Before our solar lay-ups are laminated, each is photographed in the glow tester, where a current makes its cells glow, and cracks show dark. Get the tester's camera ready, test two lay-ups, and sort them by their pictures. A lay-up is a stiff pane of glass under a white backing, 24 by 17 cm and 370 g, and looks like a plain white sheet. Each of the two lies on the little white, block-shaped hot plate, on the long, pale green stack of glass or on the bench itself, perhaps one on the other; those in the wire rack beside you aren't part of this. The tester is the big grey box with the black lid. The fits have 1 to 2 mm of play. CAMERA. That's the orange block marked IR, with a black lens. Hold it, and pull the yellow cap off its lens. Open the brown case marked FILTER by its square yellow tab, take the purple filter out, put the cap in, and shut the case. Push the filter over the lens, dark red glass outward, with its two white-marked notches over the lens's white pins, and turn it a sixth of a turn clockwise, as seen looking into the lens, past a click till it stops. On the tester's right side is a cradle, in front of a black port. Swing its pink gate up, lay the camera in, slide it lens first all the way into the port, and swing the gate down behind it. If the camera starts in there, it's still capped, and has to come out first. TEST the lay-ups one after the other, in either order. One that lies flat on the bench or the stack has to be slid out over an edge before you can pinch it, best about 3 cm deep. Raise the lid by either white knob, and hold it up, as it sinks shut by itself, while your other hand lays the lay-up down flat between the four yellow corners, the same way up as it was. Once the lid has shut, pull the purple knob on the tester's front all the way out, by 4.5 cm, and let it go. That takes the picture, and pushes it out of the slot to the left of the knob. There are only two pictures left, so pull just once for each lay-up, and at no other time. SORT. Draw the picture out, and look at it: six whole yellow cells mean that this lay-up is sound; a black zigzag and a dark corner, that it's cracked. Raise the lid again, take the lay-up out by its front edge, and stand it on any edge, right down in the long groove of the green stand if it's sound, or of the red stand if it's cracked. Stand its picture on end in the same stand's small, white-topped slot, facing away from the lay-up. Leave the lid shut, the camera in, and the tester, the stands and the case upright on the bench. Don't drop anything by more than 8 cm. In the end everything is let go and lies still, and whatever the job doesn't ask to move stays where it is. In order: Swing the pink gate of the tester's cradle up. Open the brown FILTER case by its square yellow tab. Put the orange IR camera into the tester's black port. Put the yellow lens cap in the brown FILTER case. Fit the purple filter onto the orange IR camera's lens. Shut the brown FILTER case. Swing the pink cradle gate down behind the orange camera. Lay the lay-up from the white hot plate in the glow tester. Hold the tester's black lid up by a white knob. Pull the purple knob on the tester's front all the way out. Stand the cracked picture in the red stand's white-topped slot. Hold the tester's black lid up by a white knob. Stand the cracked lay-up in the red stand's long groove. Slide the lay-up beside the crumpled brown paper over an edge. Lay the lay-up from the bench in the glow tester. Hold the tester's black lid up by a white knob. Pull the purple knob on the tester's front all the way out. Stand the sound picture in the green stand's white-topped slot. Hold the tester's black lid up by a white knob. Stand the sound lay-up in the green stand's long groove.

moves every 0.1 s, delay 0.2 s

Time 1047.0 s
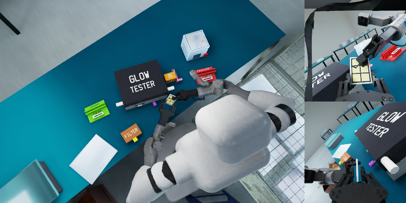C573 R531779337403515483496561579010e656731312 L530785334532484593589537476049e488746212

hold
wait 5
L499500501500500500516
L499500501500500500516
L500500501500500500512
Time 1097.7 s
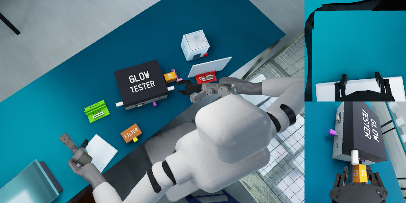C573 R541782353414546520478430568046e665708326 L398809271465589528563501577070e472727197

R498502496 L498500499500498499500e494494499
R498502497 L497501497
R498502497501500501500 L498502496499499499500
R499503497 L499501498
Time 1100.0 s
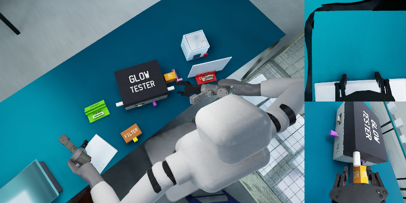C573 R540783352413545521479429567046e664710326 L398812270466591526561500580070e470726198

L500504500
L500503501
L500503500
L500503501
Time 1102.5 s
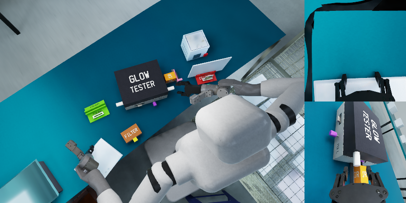C573 R540783352413545521479429567046e664710326 L407814263467591525561500580070e476723190

L503500497
L503500498
L503500499
L503499498
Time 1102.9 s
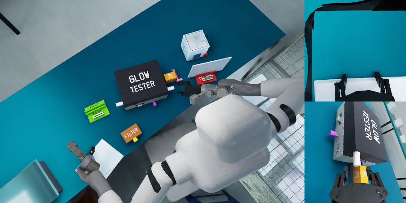C573 R540783352413545521479429567046e664710326 L408814261466591525561501580070e477723189

L503499498
L503499498
L502500499
L502500498
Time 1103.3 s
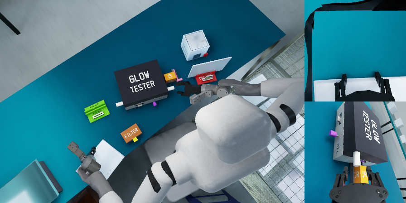C573 R540783352413545521479429567046e664710326 L410814261467591525561500579070e478723188

L502499498
L503499498
L502499499
L502500499
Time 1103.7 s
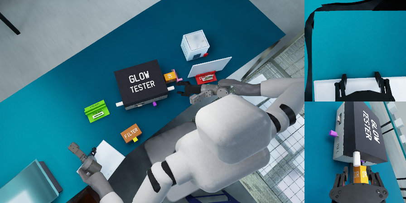C573 R540783352413545521479429567046e664710326 L411814260467591525561500580070e479722187

L502500499
L503499498
L502499499
hold
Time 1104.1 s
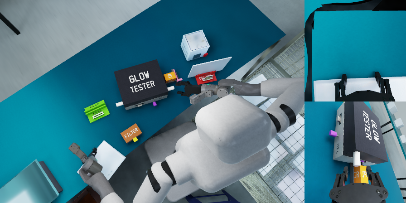C573 R540783352413545521479429567046e664710326 L412814259467591525561500579070e480722187

hold
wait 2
L499489500
L498478500500500502500
L501480497498502506500
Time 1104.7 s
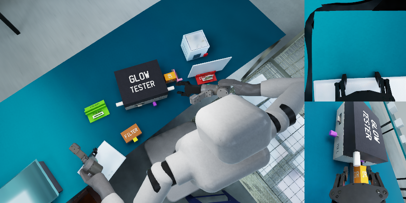C573 R540783352413545521479429567046e664710326 L412813259467591525561500580070e480722186

L507489492496503508500
L511495489495504508500
L511495490495505509500
L512497490495505509500
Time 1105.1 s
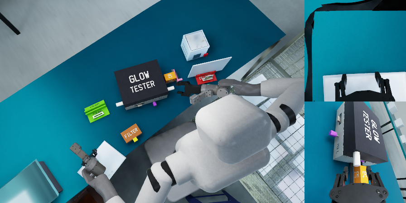C573 R540783352413545521479429567046e664710326 L412807257460589523562507578070e483720183

L513498489495504509500
L510499492497503506500
L511499493497504505494
L510497491495504508494
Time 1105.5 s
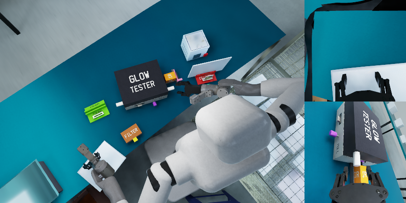C573 R540783352413545521479429567046e664710326 L415805253449584519564522573070e487716179

L513498489495504509500
L511500493497503505500
L510500492496504505500
L509497491495505509500
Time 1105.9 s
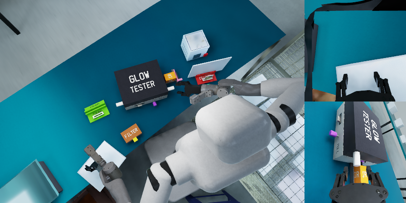C573 R540783352413545521479429567046e664710326 L419803249440578518565535568064e491713176

L513499489495505509500
L511501492497503505500
L511501492496503505495
L510499491495504508495
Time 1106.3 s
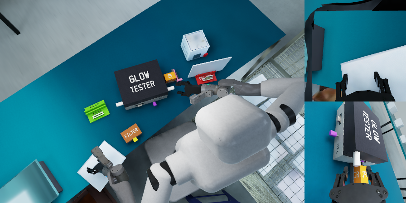C573 R540783352413545521479429567046e664710326 L421801246432571517564546562064e492710174

L514500490495505508500
L510501493497504505500
L510502492497504505500e508498497
L509500490495505508500e509499498
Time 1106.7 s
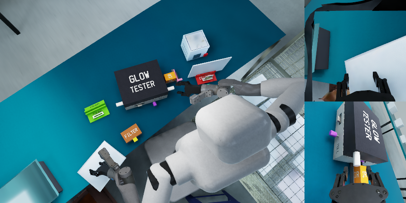C573 R540783352413545521479429567046e664710326 L425800242425564517561557555060e494708173

L514503486494504509500
L509503492497503505500
L510504492497503504495
L509500491495505508495
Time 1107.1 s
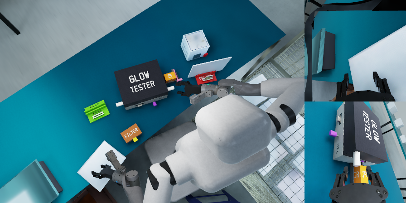C573 R540783352413545521479429567046e664710326 L427799239419556518557567548060e497707172

L513503488494506509500
L514504488494506509500
L514504487494506509500
L513504489495506509500
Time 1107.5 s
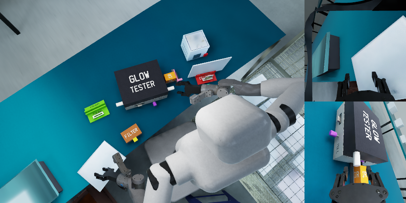C573 R540783352413545521479429567046e664710326 L430799237415548521552575540055e498707171

L512505489495507509494
L513505489494507509494
L512505489494506508500
L512504490495506508500e517507501
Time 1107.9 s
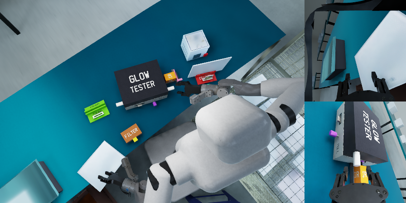C573 R540783352413545521479429567046e664710326 L436799232410535527542586528052e500708172

L512504490495507509500e522508501
L511505487495505509500
L510503489495506510494
L512504490494507509494
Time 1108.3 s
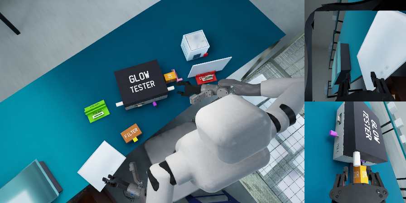C573 R540783352413545521479429567046e664710326 L440799228409525534533593518050e505711172

L512505490494506509500e521509504
L511508493495505509494e527515507
L508511491496503509495
L506511495496504508500
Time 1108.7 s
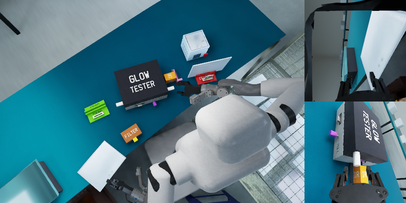C573 R540783352413545521479429567046e664710326 L445800225410515542520598508043e510715174

L506510498497503505500e515514510
L504510500498502503493e520514511
L500510498499499503493
L499510500499499503495
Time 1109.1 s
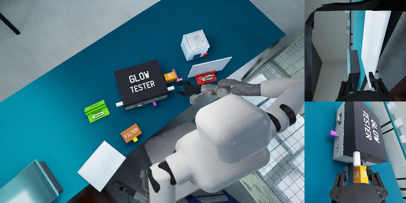C573 R540783352413545521479429567046e664710326 L448804224412508546511599503039e516721178

L501509503
L502508503499500502500e512512511
L502508503e514512512
L499507499500499502500
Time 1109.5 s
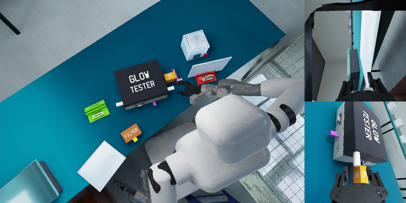C573 R540783352413545521479429567046e664710326 L448807224411506545507600502033e519726181

L499506500
L500506501
L501505501499500501500e507507508
L501505502e509507509
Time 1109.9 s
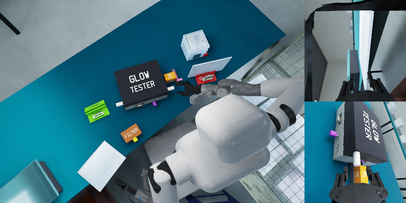C573 R540783352413545521479429567046e664710326 L449809225411503546505600502033e522730185

L500505499500499501500
L499504500
L500504501
L500503501499500501500
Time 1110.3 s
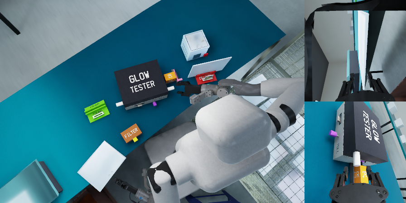C573 R540783352413545521479429567046e664710326 L449811226411502546503600501033e524732188

L501503501
L501504501e505506507
L501504501500500501500e505506508
L499504499
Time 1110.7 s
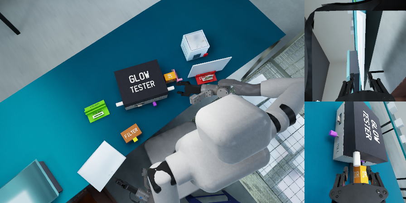C573 R540783352413545521479429567046e664710326 L450812226411502546502600501033e524733189

L499503500
L500503501500501501500
L501504501
L500504501
